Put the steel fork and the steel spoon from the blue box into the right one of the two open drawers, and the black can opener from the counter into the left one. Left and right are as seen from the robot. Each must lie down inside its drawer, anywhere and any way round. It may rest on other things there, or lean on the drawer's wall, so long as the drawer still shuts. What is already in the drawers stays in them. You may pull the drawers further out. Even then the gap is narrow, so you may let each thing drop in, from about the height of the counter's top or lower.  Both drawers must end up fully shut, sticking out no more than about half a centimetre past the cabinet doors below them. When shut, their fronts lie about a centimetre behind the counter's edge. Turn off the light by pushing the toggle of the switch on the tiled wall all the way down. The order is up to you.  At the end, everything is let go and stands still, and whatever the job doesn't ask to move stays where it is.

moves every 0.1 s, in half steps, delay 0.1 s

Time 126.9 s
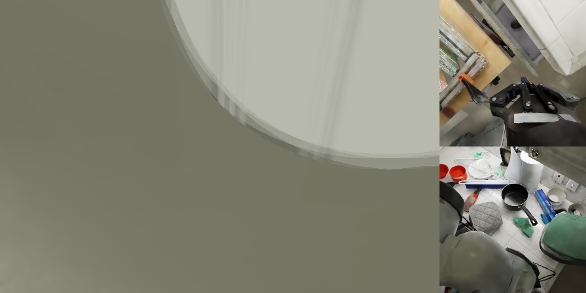C534 R375748738502600492456509590000e360590677

R512562495502486510500
R507560501505486510500
R502558507503486511500
R500544508503488508500
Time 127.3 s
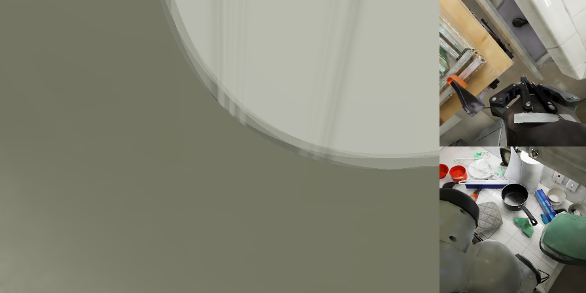C534 R377757735498600494452504588000e360594684

R499538510503488508500
R496534513503490508500
R495530512503490508500
R496528510503490508500
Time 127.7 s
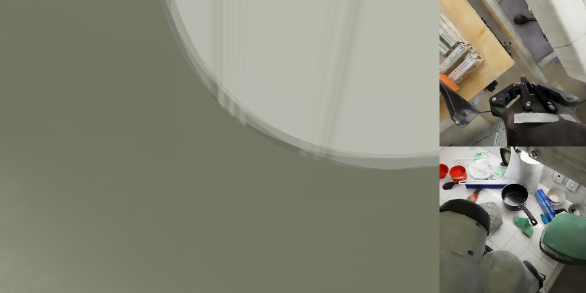C534 R378761735495600494450503586000e362597689

R496528510505492507500
R495526509505492507500
R495526509503492506500
R495524509502492507500
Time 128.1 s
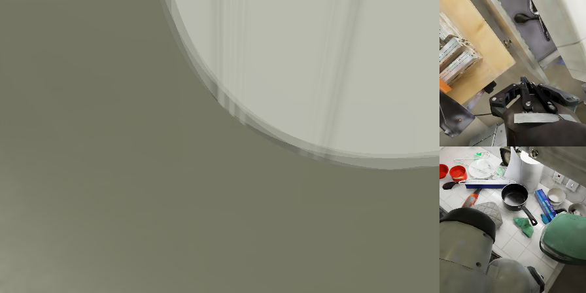C534 R378765735493600495448500585000e365600693

R493518510503494506500
R492512509502494504500
R492508509502496504500
R489506509
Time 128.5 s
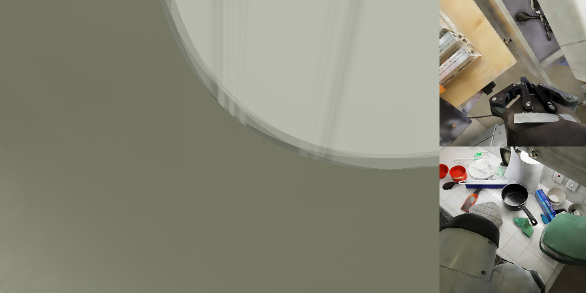C534 R379767735492600496447500585000e366601695

R489504509
R490504508
R492504506
R494504503
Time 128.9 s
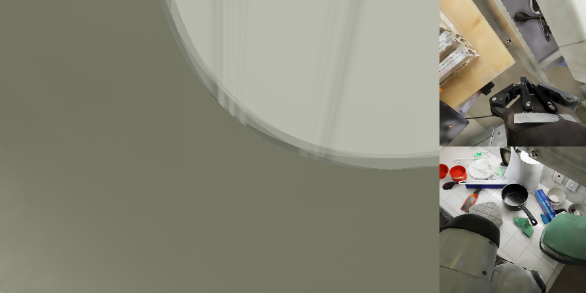C534 R378767736491600496446499584000e366601695

hold
hold
hold
hold
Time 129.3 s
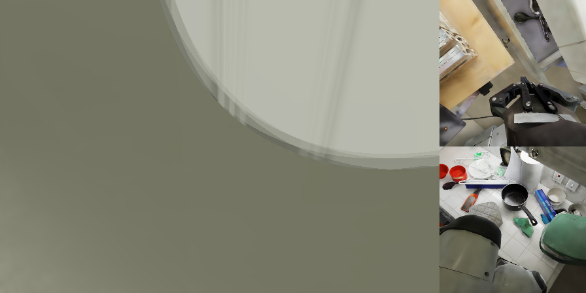C534 R378767737491600496445498584000e366602696

hold
R490500502496512504500
R480502504490524508500
R472504510488538511500
R468506514484548512500
